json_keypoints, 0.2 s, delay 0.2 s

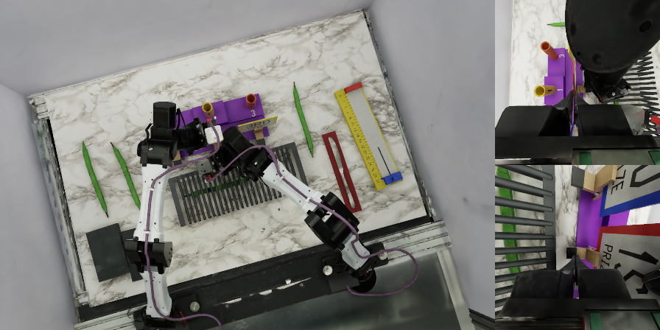R 443 10 48, 29 61 -74, 90 9 43, 0. L 474 22 155, 3 -80 -60, -100 2 -8, 3. Camera 236 -21 1342, 11 -3 -99, -27 -96 0
{"right": {"points": [407.8, -63.1, 135.9, 434.0, 9.2, 43.2, 452.0, 10.9, 51.8]}, "left": {"points": [470.3, 118.6, 226.3, 463.2, 22.5, 153.9, 485.7, 22.1, 155.7]}}

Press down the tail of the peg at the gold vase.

{"right": {"points": [399.3, -92.3, 161.6, 424.6, -18.6, 69.9, 442.6, -16.8, 78.4]}, "left": {"points": [471.0, 118.5, 221.9, 447.9, 22.7, 148.3, 501.9, 21.7, 152.6]}}
